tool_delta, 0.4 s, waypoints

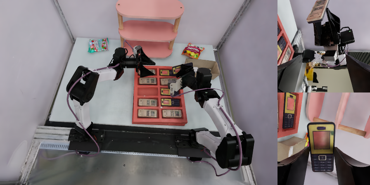R 253 723 532, -47 40 78, -22 -92 34, 49. L 85 710 535, 100 1 2, 1 -100 4, 86. Camera 946, 1 88 47, 100 -2 0

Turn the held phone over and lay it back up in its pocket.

R556526488456530495457 L523513543497500501501
